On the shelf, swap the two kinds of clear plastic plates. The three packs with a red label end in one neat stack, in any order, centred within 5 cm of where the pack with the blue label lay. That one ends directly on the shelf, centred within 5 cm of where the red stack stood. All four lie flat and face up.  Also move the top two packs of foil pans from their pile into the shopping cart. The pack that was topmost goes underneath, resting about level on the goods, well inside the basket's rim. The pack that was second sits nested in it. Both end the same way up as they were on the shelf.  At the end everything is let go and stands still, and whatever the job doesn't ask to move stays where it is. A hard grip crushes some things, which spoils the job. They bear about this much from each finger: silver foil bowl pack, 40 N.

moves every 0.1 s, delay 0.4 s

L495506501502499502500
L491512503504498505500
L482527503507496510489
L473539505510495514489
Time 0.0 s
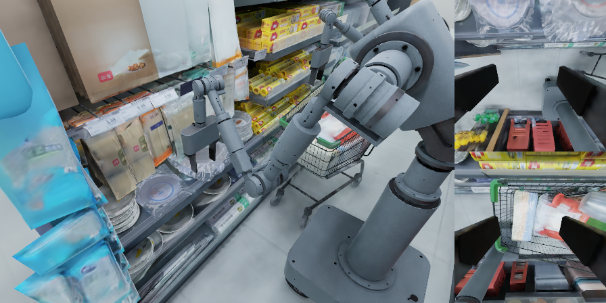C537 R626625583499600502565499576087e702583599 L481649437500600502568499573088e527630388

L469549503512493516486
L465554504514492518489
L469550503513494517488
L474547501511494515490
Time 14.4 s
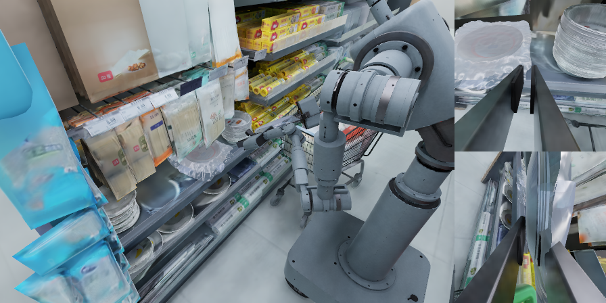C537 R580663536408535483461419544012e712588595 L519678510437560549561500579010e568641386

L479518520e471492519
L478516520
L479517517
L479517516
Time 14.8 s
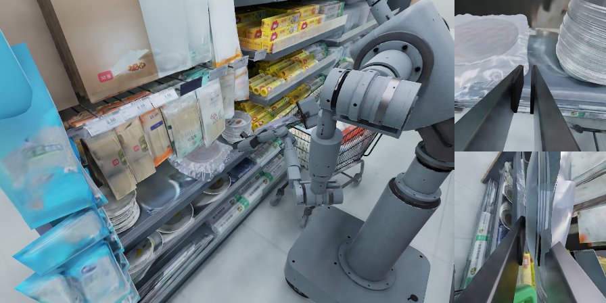C537 R580663536408535483461419544012e712588595 L511687517437561548561499579010e562639391

L479517517e479489521
Re495497503 L481513513e480490516
Re494497503 L481509509501500502500
L483506504502500503517
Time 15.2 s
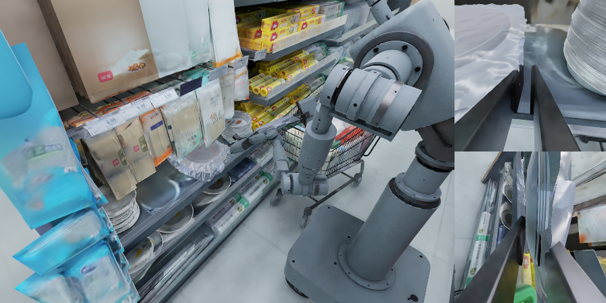C537 R580663536408535483461419544012e711588595 L502696525437561548561500579010e554636400

L484503500502500503517
L483502497502500503520
L483502496502500503516
L483501494502500503521
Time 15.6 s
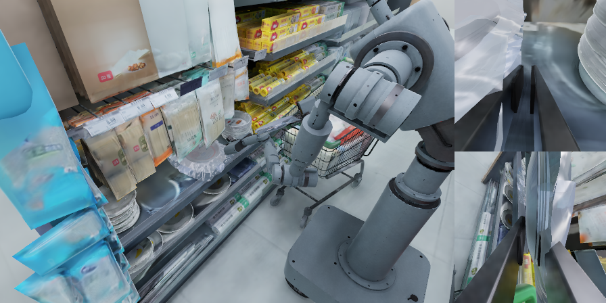C537 R580663536408535482461419544012e711587595 L495700529436559550561500579023e548633405

L483501492502500503518
L482501491502500503522
L483501492502500502517
L483501489501500502514
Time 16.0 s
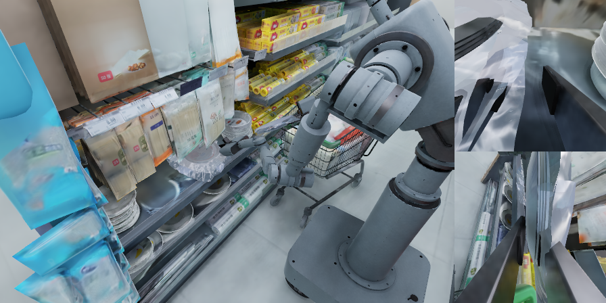C537 R580663536408535483461419544012e711587595 L488700528434554552562499579056e544632404

L483501487501500502510
R494501496e488500502 L480500482
R489503492e482503501 L479500478
R479504483 L478500475
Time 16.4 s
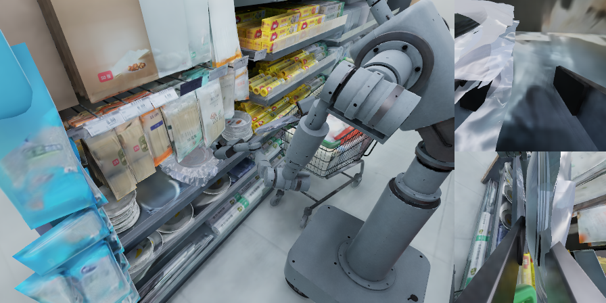C537 R580663536408535483461419544012e710587596 L481701524432550554562500579085e540633399

R471506477 L478500474
R466506472 L478501474e495504477
R465506470 L479501475e497503478
R464506470 L480501474
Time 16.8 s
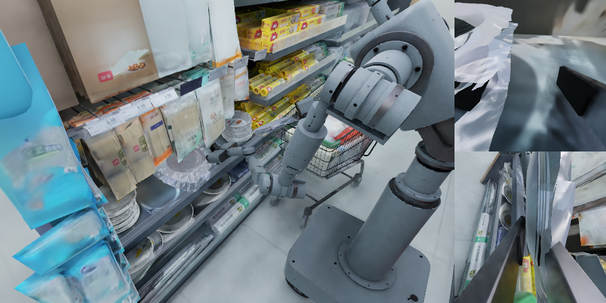C537 R575664533408535483461419544012e702590595 L472700516431549554561499579088e536633391

R464506470 L479500475
R465506471 L478501474
R465507471 L479500475
R466506471 L479500475
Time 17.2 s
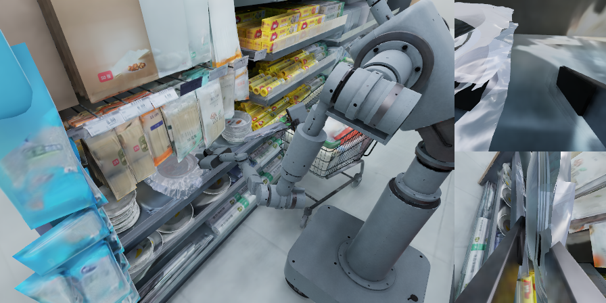C537 R561667521408535483461419544012e686597591 L463700505431549554561499579088e533634381

R468506473 L479500475
R476504479 L483500479
R485502486 L487500485
R493501494 L494500493
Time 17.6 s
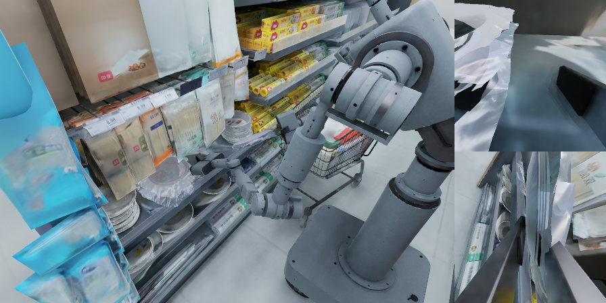C537 R546670509408535483461419544012e671603583 L455701495431549554562499579088e529633372

R498500498 L498500498
hold
hold
hold
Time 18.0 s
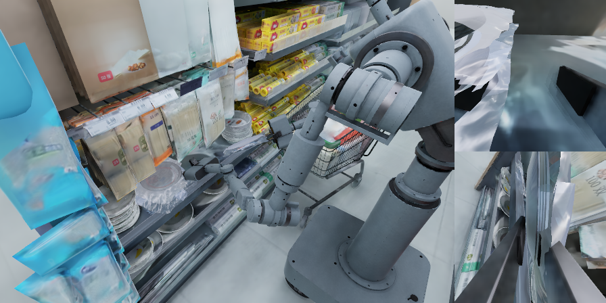C537 R538671503408535483461419544012e662605578 L449701488431549554562500579088e526632367

L505497497500499500494
L511494494500500500494
L523487486500501500487
L531480478500500500488
R494502499 L538475471499500499487
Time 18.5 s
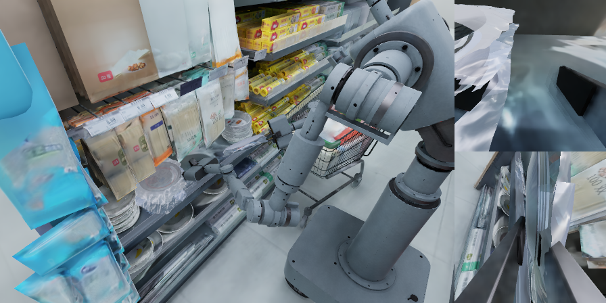C537 R538671503408535483461419544012e662606578 L449700487431548553560499580085e526633364

R488504498 L543469467499501499490
R476507496 L542465472493507493492
R465510494 L540462477487512487494
R460512494 L533460486486514485500
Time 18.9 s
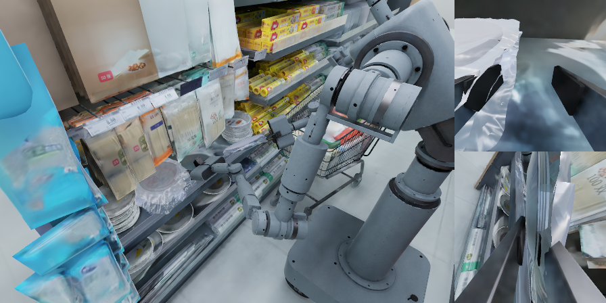C537 R537672503408535483461419544012e660606576 L461691479431549553560500580067e527632353

R459512493 L527462491485515485500
R459513495 L517472495489510489500e467477505
R460512497 L507480498495506495500e486490505
R466511500 L504491500498503497500
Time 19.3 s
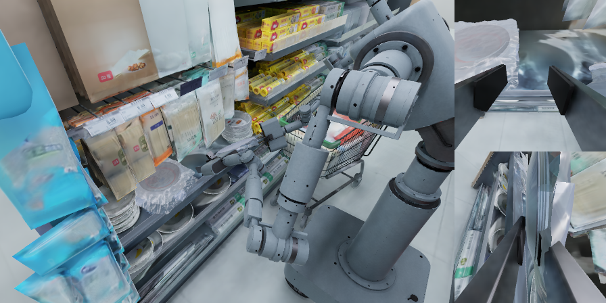C537 R524676501408535483461419544012e653608569 L479677468448568552572501570060e520625341

R471509501 L501498500
R473508504
R474509507
R480507505 Le506505500
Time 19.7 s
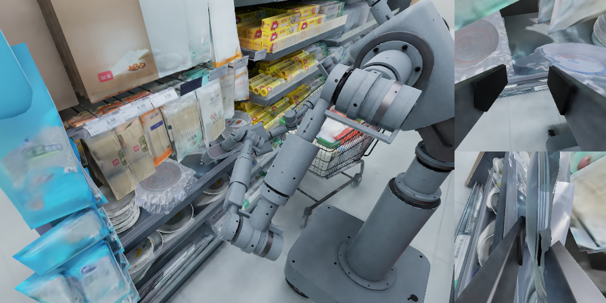C537 R508681500408535483461419544012e643611558 L485668467463579549579500561060e508617342

R484504505 Le507506500
R492503503
R498501501
hold
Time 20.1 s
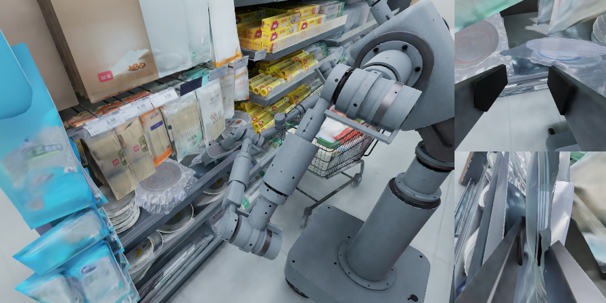C537 R497685502408535483461419544012e639613549 L484668466462579548579500561060e507616342

hold
hold
hold
hold
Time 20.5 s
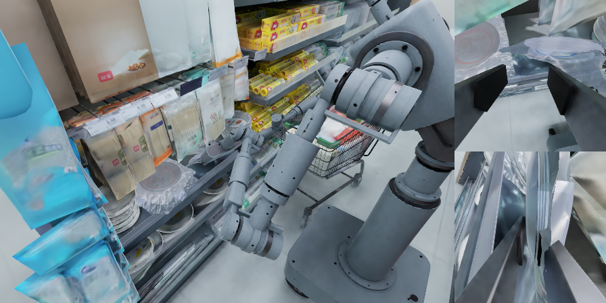C537 R495685503408535483461419544012e638614545 L484668467463579549579500561060e508617342

L504499506
L510498511
L518497520
L524497526
L523499527e524523531
L519501526e528523529
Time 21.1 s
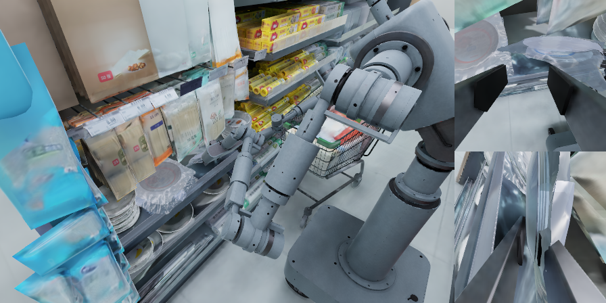C537 R495685503408535483461419544012e638614545 L486667469463579548579500561060e510620345

L511508520501500500493
L502513514501500500493
L497515508499500500495
L496514506e512507505
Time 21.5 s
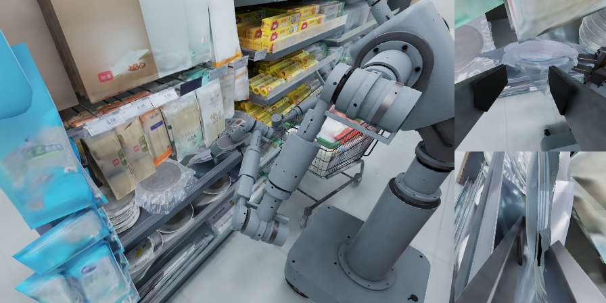C537 R495685503408535483461419544012e638614545 L495667480463579549579500561060e515626356

L497508503500500500460e512507502
L500503500500499499460
L500501500500500500466
L500500500500500500479
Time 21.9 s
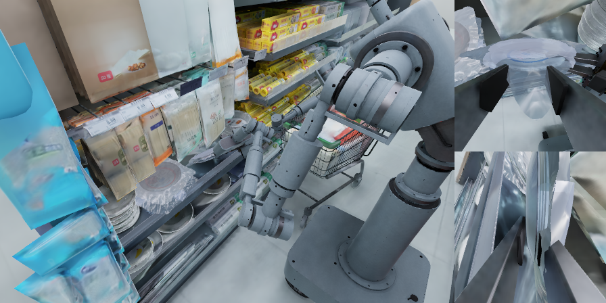C537 R495685503408535483461419544012e638614545 L494672485462578549580501560052e520629360

L500500499500500500479
L500500500500500500479
hold
hold
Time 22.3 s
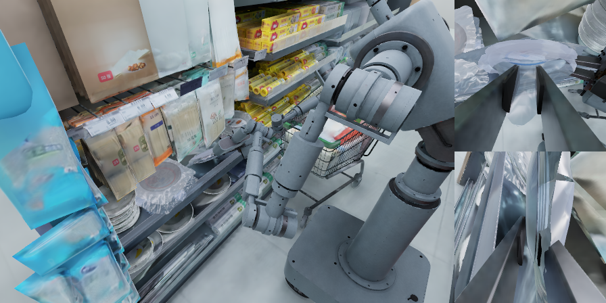C537 R495685502408535482461420545012e638614545 L495673485463579549579500561022e522630361

hold
hold
R500499500500500500525
R500500500500500500525
R500500500500500500513
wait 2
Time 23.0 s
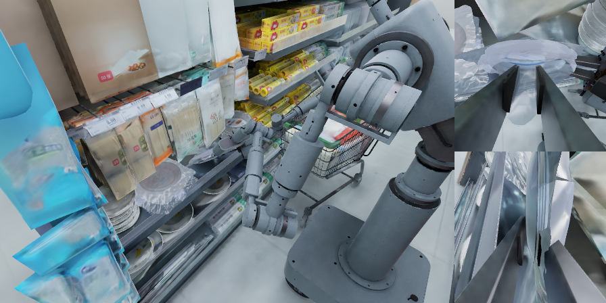C537 R495686502408535483461419544023e638614545 L495673485463579549579500561022e522630361

hold
R506498501
R512496502
R520491502
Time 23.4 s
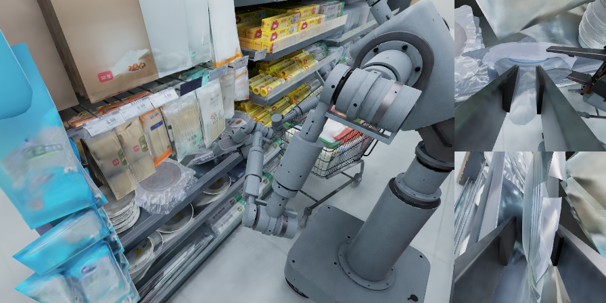C537 R495685502408535483461419544036e638613547 L495673484463579549579500561022e522630361

R528487505
R530487507501500499500 Le507504500
R530488508502500498500 Le508504500
R531487512506502493500 L497504502502500501490
R532486517509505487500 L492508504503499503490
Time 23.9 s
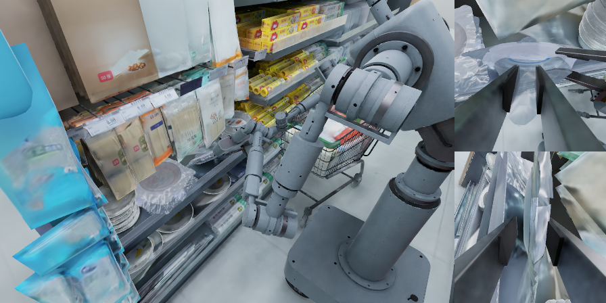C537 R503681503408535482461420545036e640609556 L495673484463579549579500561022e523631361

R537485524514508480500 L487514505505498504490
R538478528517509476500 L483517508507498505490
R536479534516509476500 L483520505505498505490
R531479537513511479500 L485521504504498504490
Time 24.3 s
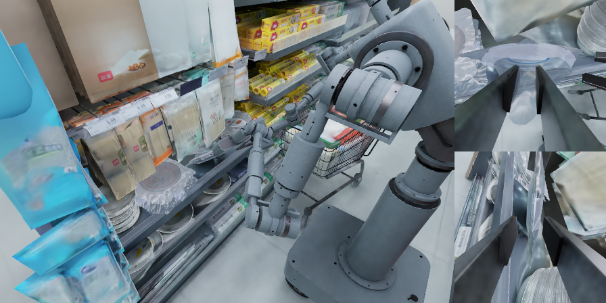C537 R517676509412546491454421541036e638594569 L493674486461577551579500561022e525632360

R527483542507512483500e497467508 L489519504503498503490
R520483548503512487500e509476516 L492519502502498502490
R517487546500512490507 L494518502
R513490542499510493507 L495519502500498501490
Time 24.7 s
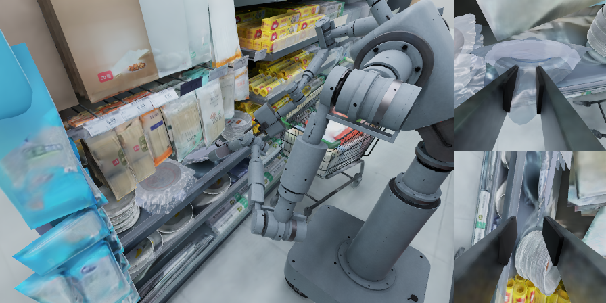C537 R533669523435574517433433533036e627568575 L486682489454568557578500563022e529633358

R508494529500507496500 L496516502e514506506
R505496517500504498500 L497513501500499500490
R502498507 L498507499500499500526
R501499503 L499502499500499500526
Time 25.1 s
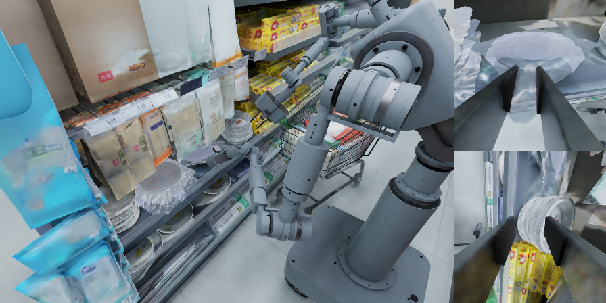C537 R542664541451583527429444543043e628558579 L483690491451566557576500565021e532635358

L500501500500500500516
hold
hold
hold
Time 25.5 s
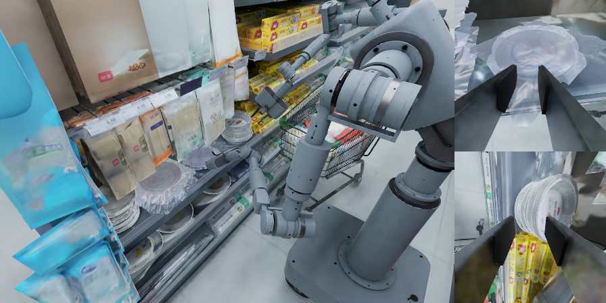C537 R543663546454584529430445546043e630556581 L482693491450566557575500566047e535636360

hold
hold
hold
hold
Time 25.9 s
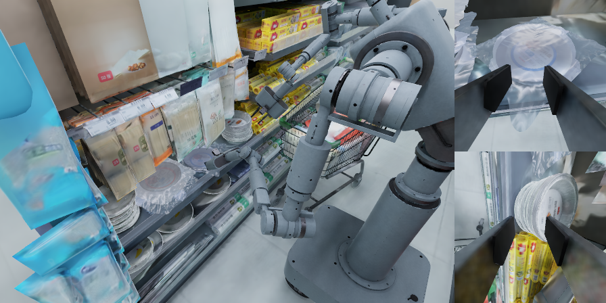C537 R543663546454584529430445546043e630556581 L482693491451566557575499566046e535636359

R496503503 L504494495
R492506507 L507489491
R489512510 L513479484
R487516512 L518471477499499499500
R488517511 L513469469495497495500
R490517507 L505469463492495491500
R493515505 L495469460489493488500
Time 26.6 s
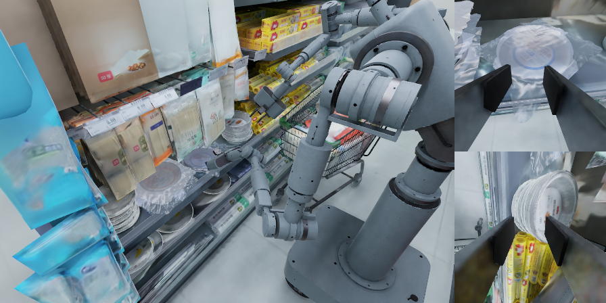C537 R540665550454584530430445546043e630557581 L485688487450566556575500566046e535636356

R495512504 L487472457486492487500
R497506502 L489478473491495490500
L492485484495497495500
R500501500500500500495 L496492493498498498500
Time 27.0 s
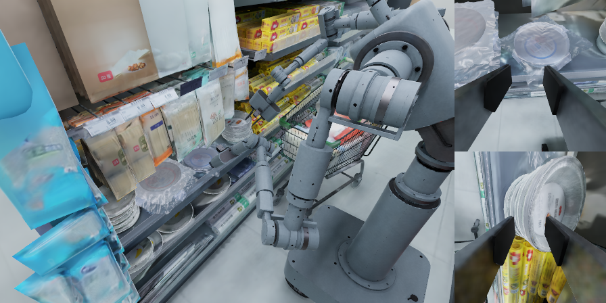C537 R535672553454584529430445546043e630561579 L489677470456579543569499572046e532634352

R500501500500500499495 L499497500
R500500500500500499491
R500500500500500500491
R500500500500500500491
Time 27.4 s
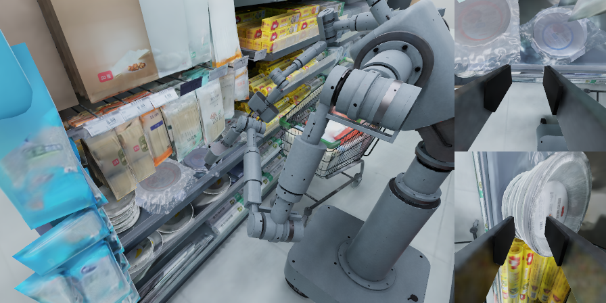C537 R534673554454584529430445546041e629563579 L486670461462587532565500576046e525631354

R500500500500500500491
R500500500500500500491
R500500500500500500491
R500500500500500500491
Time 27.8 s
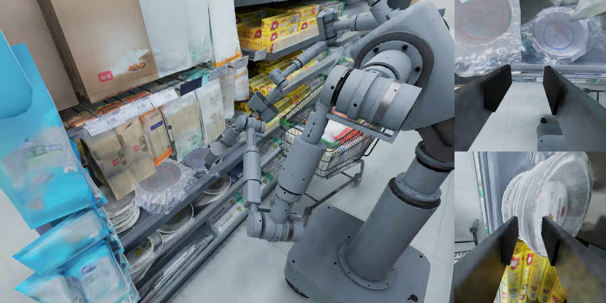C537 R534674554454584530430446546029e629563578 L485670461462587532565500576046e525631354

R500500500500500500491
R500500500500500500495
R500500500500500500495
R500500500500500500495
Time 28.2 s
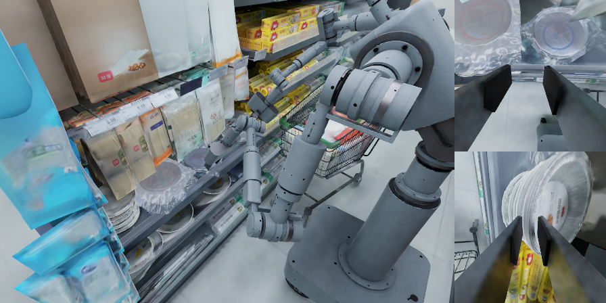C537 R534674554454584529430446546020e629563578 L485670461462587532565500576046e525631354

R500500500500500500505
hold
hold
R500493500501500499500
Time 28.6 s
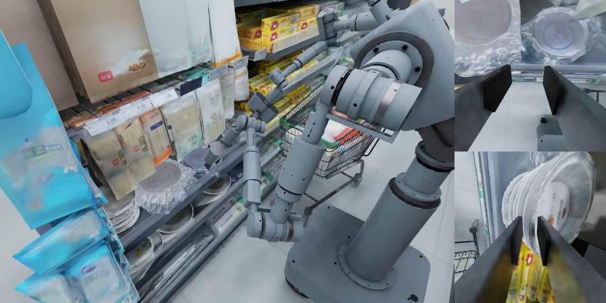C537 R534674554454584529430446546020e629563578 L485670461462587532565500576046e525631354

R500486500502500499500
R499476500503500498500
R499468500505500497500
R501474499504500498500
R504483497
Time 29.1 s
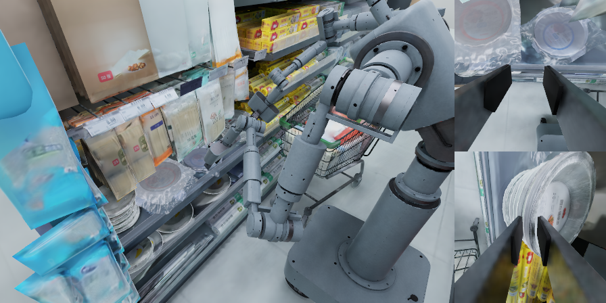C537 R535672554456584531429446545020e628561578 L485670461462587532565500576046e525631354

R513490492500502498500
R521495486500505496500
R530497474500507497500
R537498463499509499500e494510492
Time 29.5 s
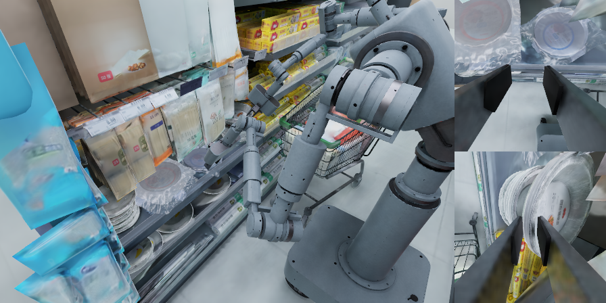C537 R536661553459584535427447542020e626555577 L485670461462587532565500576046e525631354

R539500455499510501500e491517487
R542502451500512502500
R541501449499516503500
R540500453499521503500
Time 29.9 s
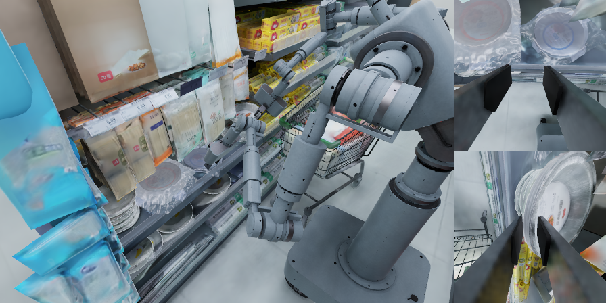C537 R549659544466585539431449551020e623555574 L485670461462587532565500576046e525631354

R538499458498524504500e489538468
R537498463498525504500e495542471
R537500480498524502500
R537500498498523501500
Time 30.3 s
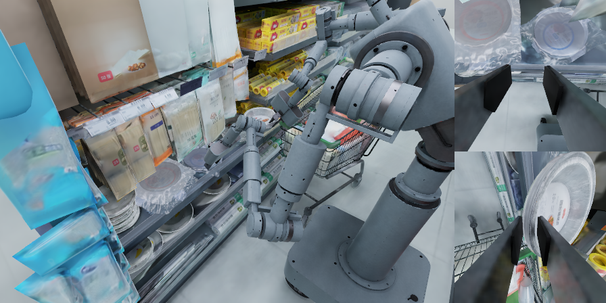C537 R567659524474584547450446568020e618564565 L485670461462587532565500576046e525631354

R537500516499522501500
R537500528500520501500
R538500538500520500500e531515532
R538501545500519500500e537513538
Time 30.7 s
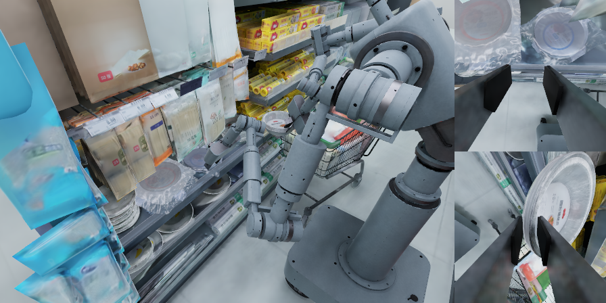C537 R583658516489584553482446582020e618577558 L485670461462587532565500576046e525631354

R540503548500518500500
R541502548500518499500
R543503546500516500500
R546505546500514500500
